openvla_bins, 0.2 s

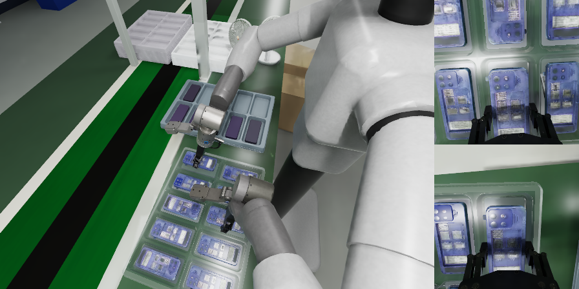R -70 58 776, -19 52 83, 32 -77 56, 55. L 29 238 648, -19 52 83, 30 -78 55, 55. Camera 714, 0 -58 -81

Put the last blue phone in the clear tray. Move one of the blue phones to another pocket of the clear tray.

127 132 133 128 128 128 50 128 132 134 128 128 128 51
